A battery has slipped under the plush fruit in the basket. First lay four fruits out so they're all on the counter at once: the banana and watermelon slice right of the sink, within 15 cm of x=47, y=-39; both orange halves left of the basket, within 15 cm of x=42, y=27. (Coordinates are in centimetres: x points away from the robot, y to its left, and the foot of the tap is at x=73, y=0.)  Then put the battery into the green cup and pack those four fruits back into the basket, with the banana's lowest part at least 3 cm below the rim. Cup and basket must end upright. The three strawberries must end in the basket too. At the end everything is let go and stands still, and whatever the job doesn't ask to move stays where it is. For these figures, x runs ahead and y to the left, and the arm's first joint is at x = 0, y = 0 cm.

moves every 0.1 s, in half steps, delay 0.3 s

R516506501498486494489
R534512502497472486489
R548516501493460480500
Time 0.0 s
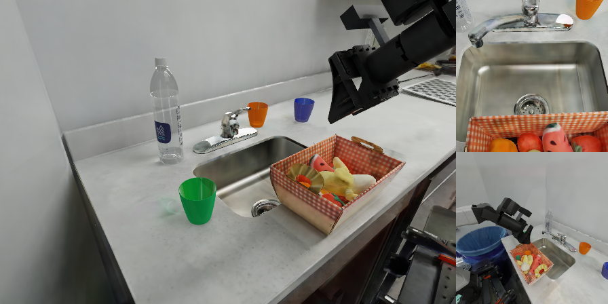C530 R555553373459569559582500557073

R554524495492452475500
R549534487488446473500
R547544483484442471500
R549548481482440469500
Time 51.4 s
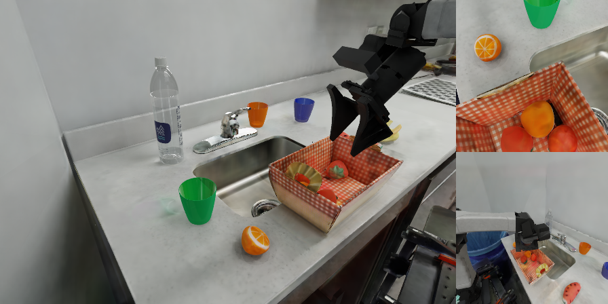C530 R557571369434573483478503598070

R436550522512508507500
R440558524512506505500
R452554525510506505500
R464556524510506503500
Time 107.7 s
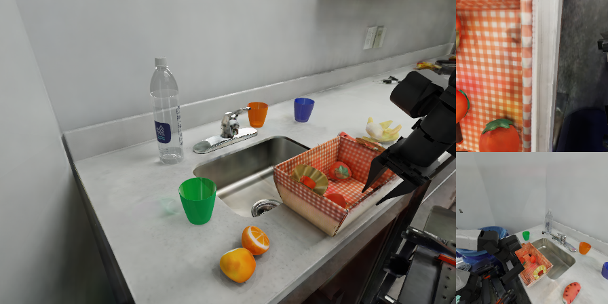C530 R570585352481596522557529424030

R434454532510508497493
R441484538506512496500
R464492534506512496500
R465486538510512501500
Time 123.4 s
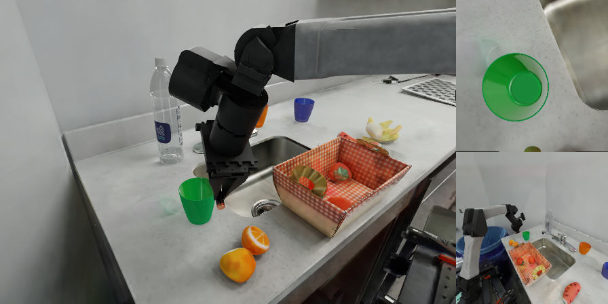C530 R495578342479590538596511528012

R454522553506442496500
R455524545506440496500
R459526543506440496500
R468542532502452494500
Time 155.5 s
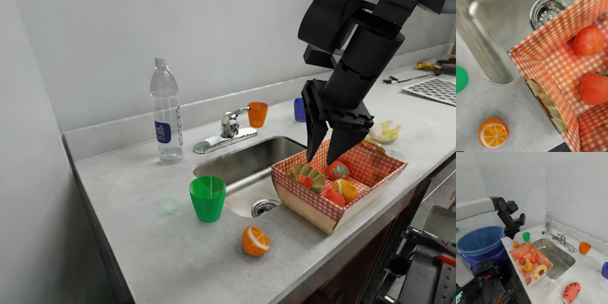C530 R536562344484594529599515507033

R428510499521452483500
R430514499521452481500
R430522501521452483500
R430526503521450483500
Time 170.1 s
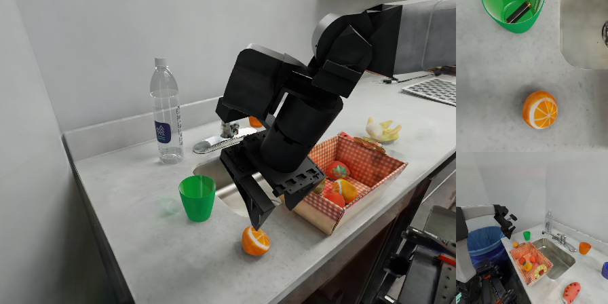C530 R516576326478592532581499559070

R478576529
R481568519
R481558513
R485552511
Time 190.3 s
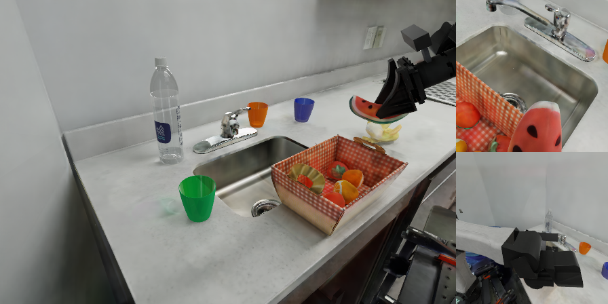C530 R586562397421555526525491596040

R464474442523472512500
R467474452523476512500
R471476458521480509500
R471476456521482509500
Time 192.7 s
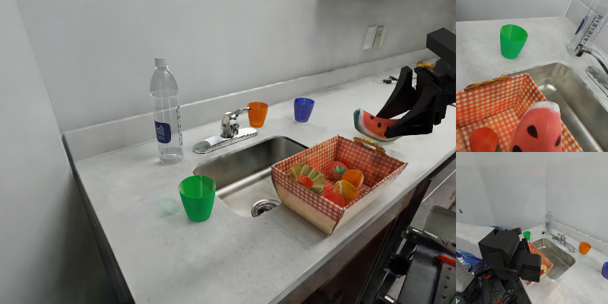C530 R575559372410544507494473596040

hold
hold
hold
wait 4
R476514496494500498500
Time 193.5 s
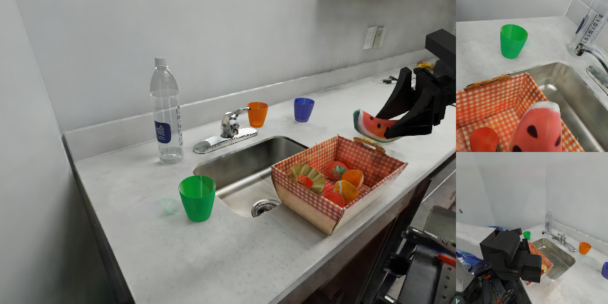C530 R575560372410544506494473596040

R450530495488500495500
R454530493488500495500
R452534493487504491500
R452534499487508489500
R466528502491508489500
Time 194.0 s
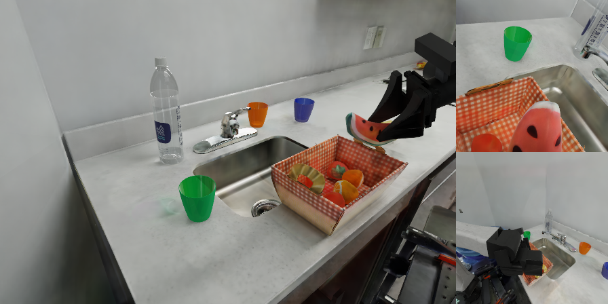C530 R571561372410544504492476597040

R456534501487508489500
R454538505485510489500
R466534504489510491500
R464544502489508491500
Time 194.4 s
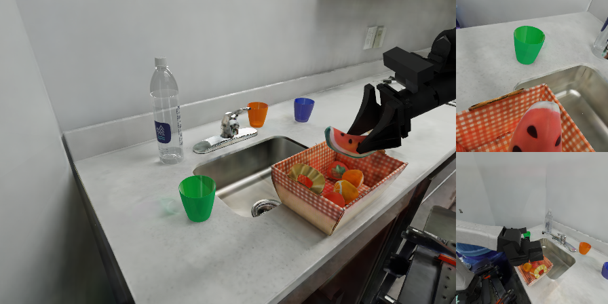C530 R561568369412547496488485598040

R469554508490510493500
R471568510492510493500
R473572510494508494500
R483554513498508496500
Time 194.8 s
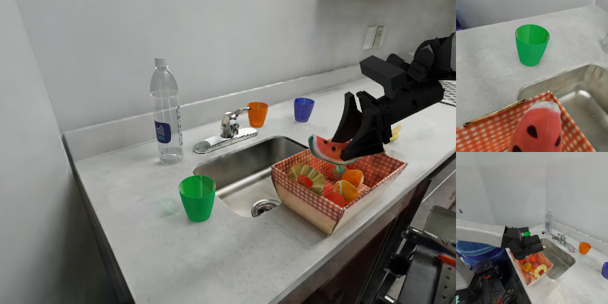C530 R553572368413549494488491599040

R489544517502508496500
R491538515504506498500
R491540511502506498500
R494540506500504496500
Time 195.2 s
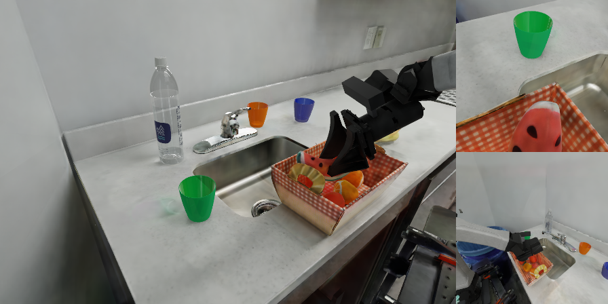C530 R549582367414551493489495599040

R496534506500506496500
R496528506
R498528506
R498528504
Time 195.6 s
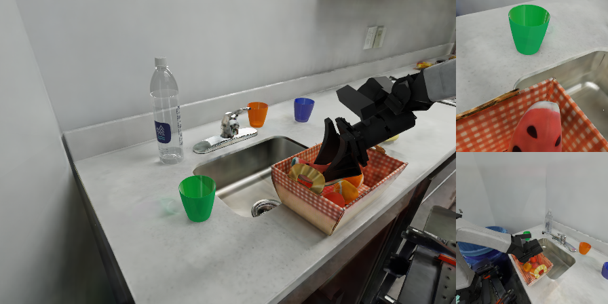C530 R547586368414550494489494599040

R498530504
R500526502
R502520502498504496522
R506516500498504496522
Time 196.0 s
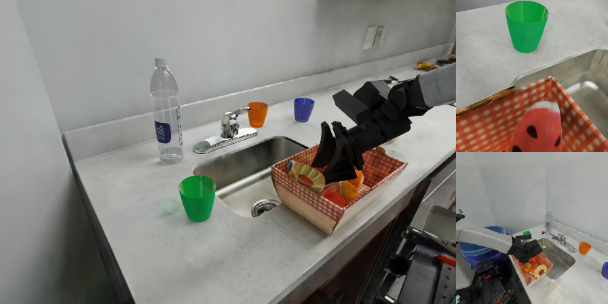C530 R546589369414550495490493599040

R506514498496504496515
R506514498496504496500
R506514498496504496500
R506514498
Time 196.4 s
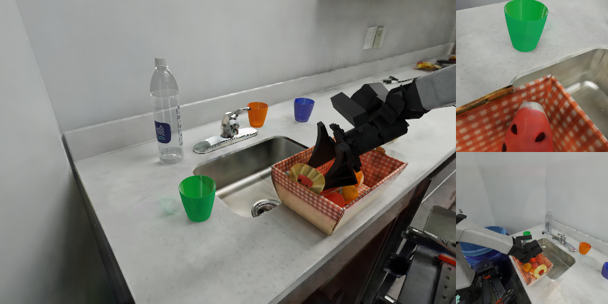C530 R545590369414550495490493599063

R506510498
R504506498
hold
hold
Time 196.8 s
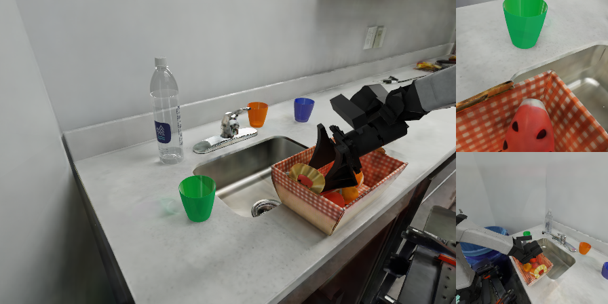C530 R546591369414551495491494599063

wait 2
R512472501
R522446499
R530418498
R532392502
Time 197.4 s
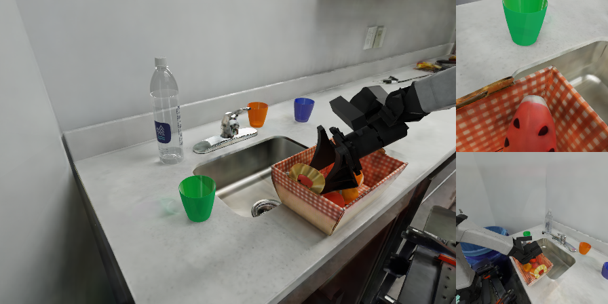C530 R546592369415552495491495599063

R532392506502508504500
R532408506496516506500
R534434508486528507500
R533446516479538509500
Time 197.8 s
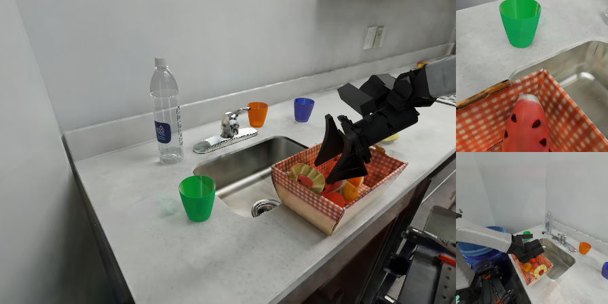C530 R550583371415553497494496600063

R530448526479544509500
R530446534483548509500
R531446540485550509500
R533450542486552507500
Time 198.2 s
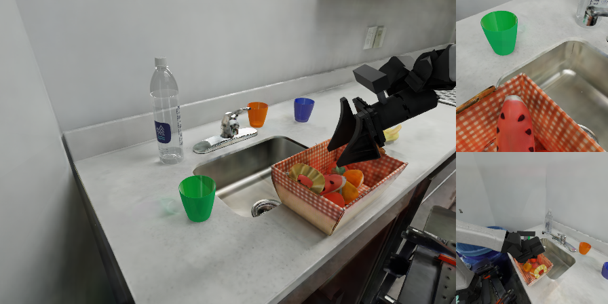C530 R556576374415552507509502600063

R535456544484552507500
R535460544484554507500
R537460546484554507500
R537456546486554507500
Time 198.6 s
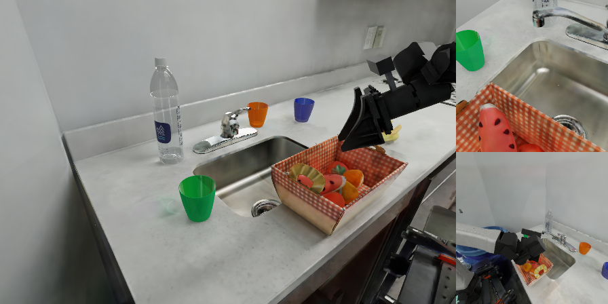C530 R561571380417552523533512594063

R539456549488554507500
R539452551490554507500
R541450555492554507500
R540448557492556505500
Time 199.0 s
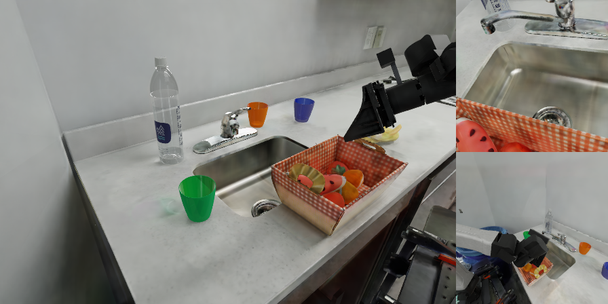C530 R567570386425554537556524579063

R542450557492556505500
R542456557490556505500
R545466555488556507500
R547474555486556507500
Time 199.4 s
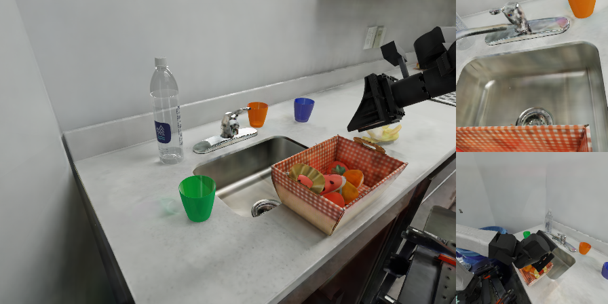C530 R573568393436557550574531559063

R547482555484556507500
R547484553484556507500
R547484551484556507500
R547486547484556507500
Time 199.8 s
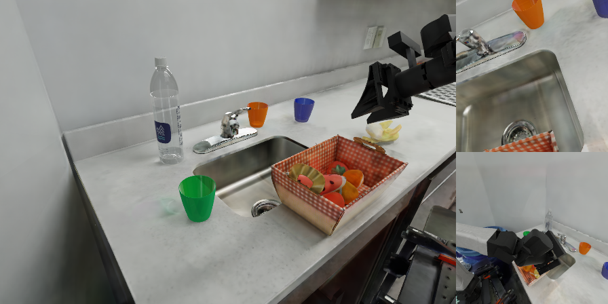C530 R579565399448560561585536538063

R547492545482556507500
R547496541480556507500
R548502539478556507500
R548504535477556509500
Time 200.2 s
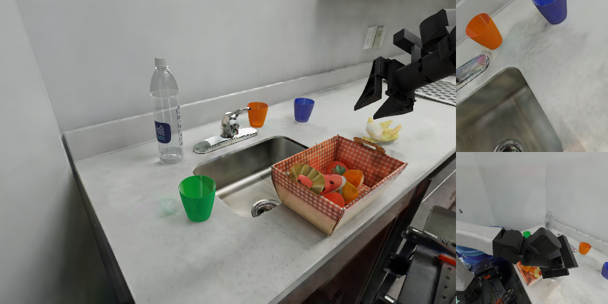C530 R586564409466564568591540508063

R548506533477556509500
R548508531477556509500
R546510531478556507500
R544512529478556507500
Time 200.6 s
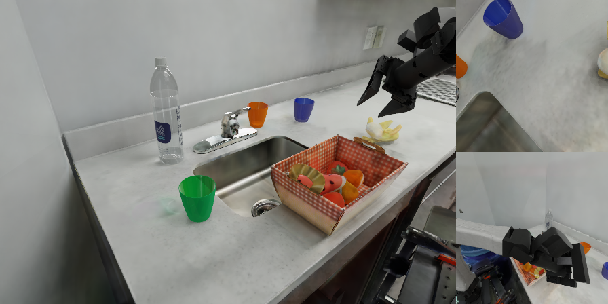C530 R593565416483570569589542480063

R544516527478556507500
R544520525475556508500
R545522523475556508500
R545524521475556508500
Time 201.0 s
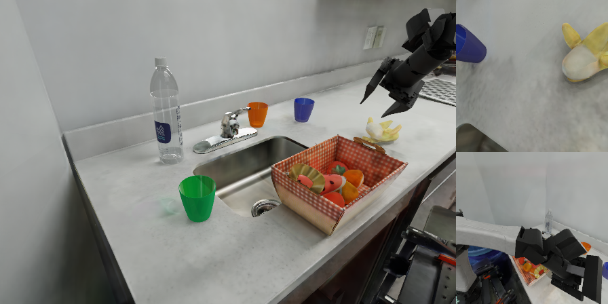C530 R599568423498576565579541454063

R541524515478552507500
R535522510480546507500
R530520504482540505500
R522512497486528503500
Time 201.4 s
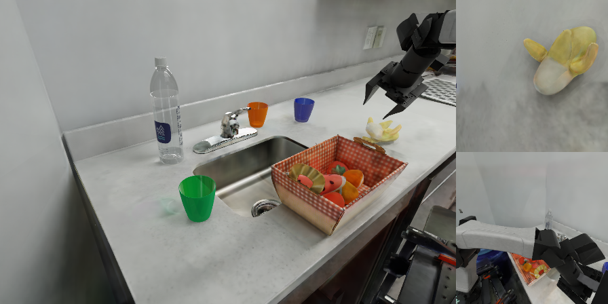C530 R606572429512582555562538431063

R518510495488524503500
R516506497488520503500
R516506503490520503500
R516508503490520503500
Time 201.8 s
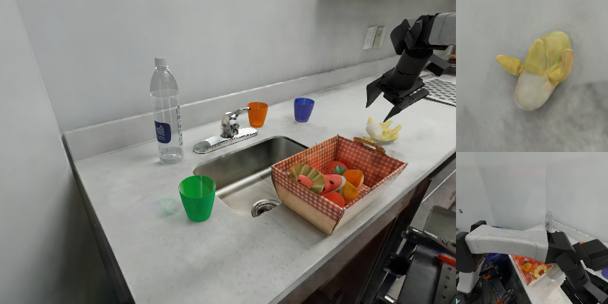C530 R609575431519586547548533419063

R516510499490520503500
R516510497490518503500
R512506497492514501500
R508502493492508501500
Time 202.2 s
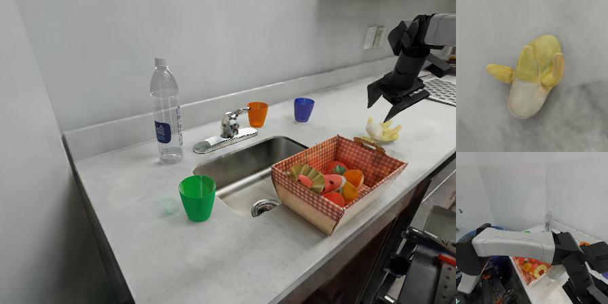C530 R611576433522588542539531414063

R505498492494504500500
R504496494
R502498494
R502498496
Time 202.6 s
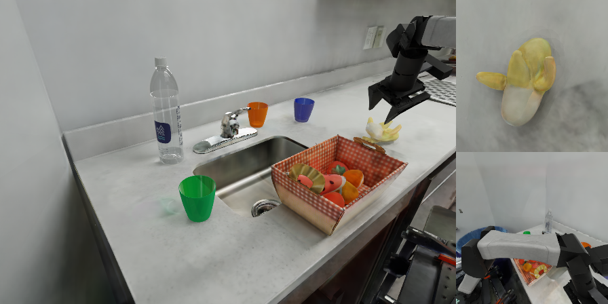C530 R613578433524589538534529410063

R502498496
hold
hold
hold
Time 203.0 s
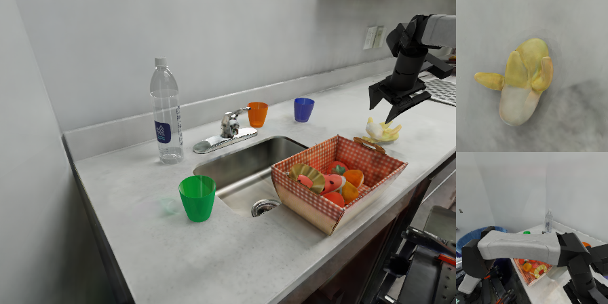C530 R613577433525590537533528410063

hold
hold
hold
hold
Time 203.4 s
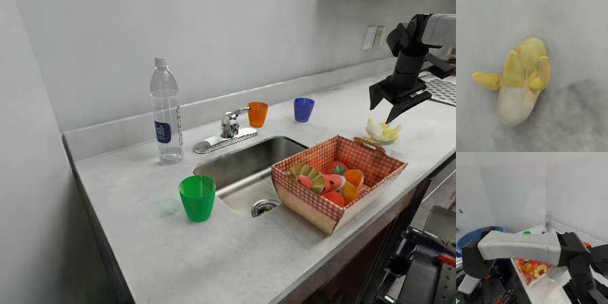C530 R613577432525590536533527410063

R519510521504510500500
R539520541506518500500
R549526547506522500500
R549544547506524500500
R539550543504522500500
R524540538504516500500
R510538537506508500500
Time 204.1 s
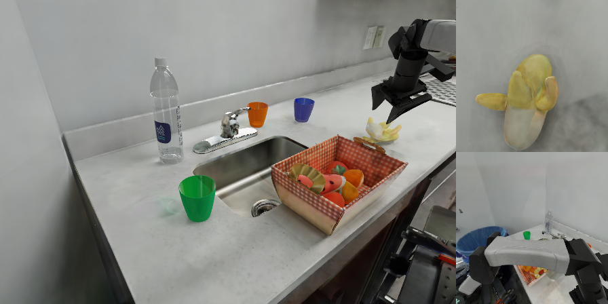C530 R619580438527589536526529408063

R500534530506504500500
R496532526508502499500
R496534526506500498500
R497534518
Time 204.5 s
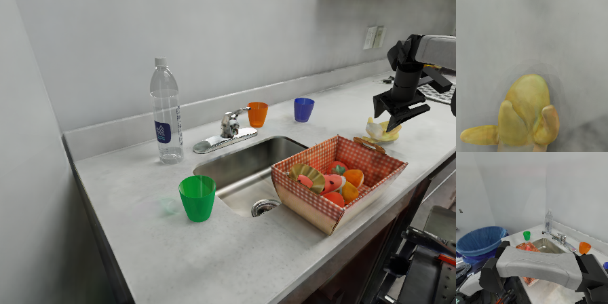C530 R624589443530589533518529406063

R495530516
R495526514
R493526514
R493532512
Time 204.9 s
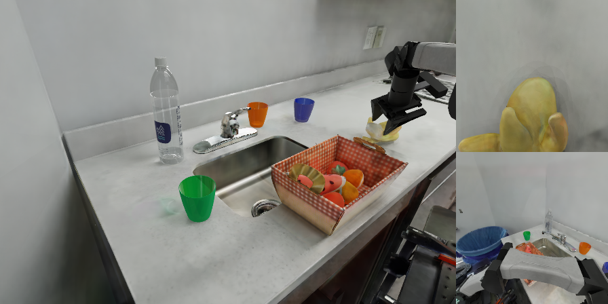C530 R624592445531589534518530406063

R491536509
R491534509
R492526507500500500494
R492520505500500500494
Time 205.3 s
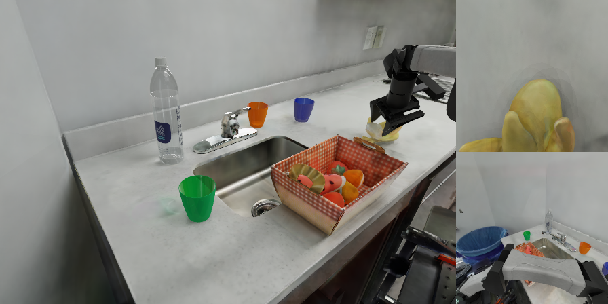C530 R624594446531588535518531407063

R490516503500500500488
R490514503500498500488
R490514503500498500488
R490514503500498500488
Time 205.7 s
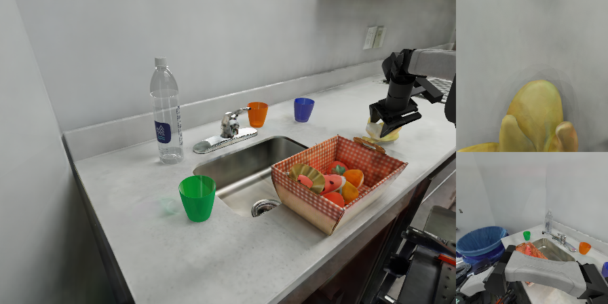C530 R624596447531588535517531406053

R490514501500498500488
R492512501500498500488
R492508501500498502488
R492504499500498502494
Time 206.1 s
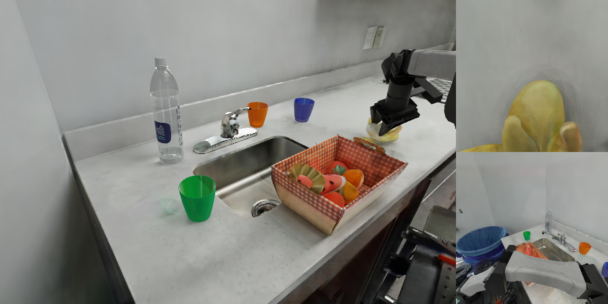C530 R624597448532588535517531407040

R492506499500498504494
R492506499500498504494
R492506499500498504504
R492506499
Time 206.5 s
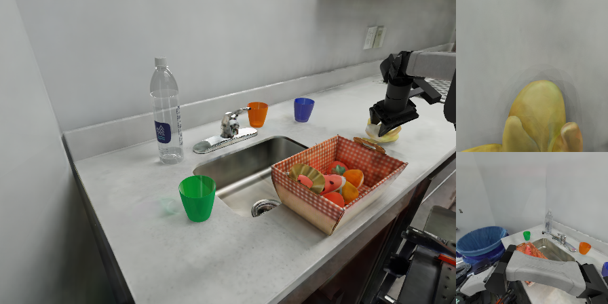C530 R624597448532588535518531407039

R492506499
R494506500
R492506499
R492506499
R492506499
R492506499
R494506500
R494504500
R494504500
R494506500
R499460484504500500500
R506414468508500499500
R491376453510500503500
R476342440510496505500
R481356455510498505500
R471346454514496505500
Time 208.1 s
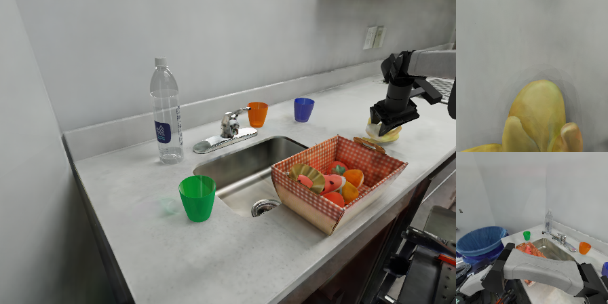C530 R624597447532587537517532407039

R461348447514496507500
R454338437513496509500
R465360450512496507500
R465350448516496507500
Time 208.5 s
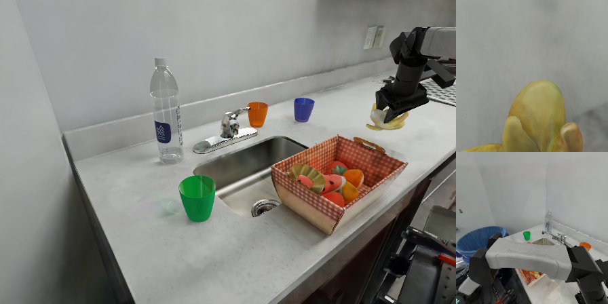C530 R620581440528587539518535408039

R464346442518496507500
R457336427517496509500
R466360438516498507500
R455362427513496509500
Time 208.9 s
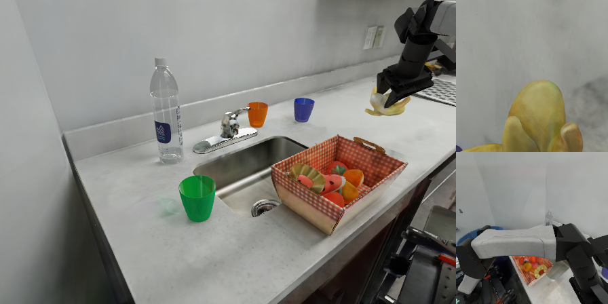C530 R613566435524587543520539410039

R446374412507496512500
R436398400501496512500
R433412395501496512500
R437424394501496512500
